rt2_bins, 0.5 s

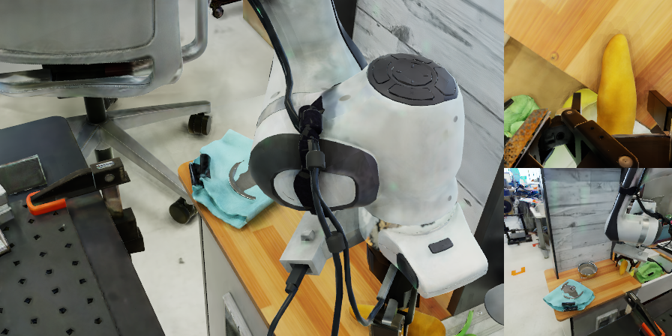R 601 -64 13, 13 -2 -99, 74 66 9, 64. Camera 266 -406 633, 30 69 -65, 92 -40 0

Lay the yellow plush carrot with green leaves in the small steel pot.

0 127 128 130 128 128 127 255
